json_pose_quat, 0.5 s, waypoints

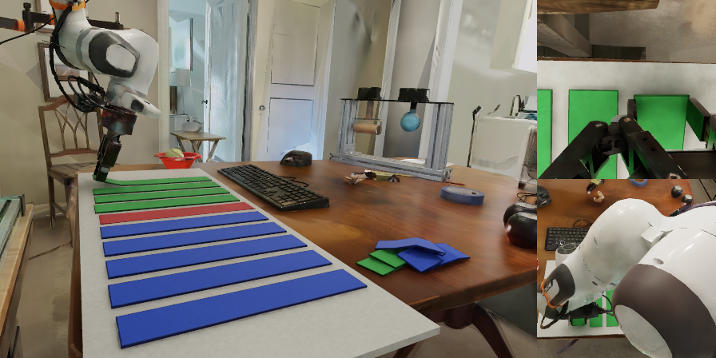R 238 283 46, -33 -1 -94, -4 100 0, 49. Camera 199 -654 249, 46 86 -22, 89 -46 5
{"arm": {"position": [0.238, 0.283, 0.046], "rotation": [0.166, 0.022, -0.986, 0.002], "gripper": 0.049}}

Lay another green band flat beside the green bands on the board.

{"arm": {"position": [0.237, 0.284, 0.046], "rotation": [0.157, 0.021, -0.987, -0.002], "gripper": 0.064}}
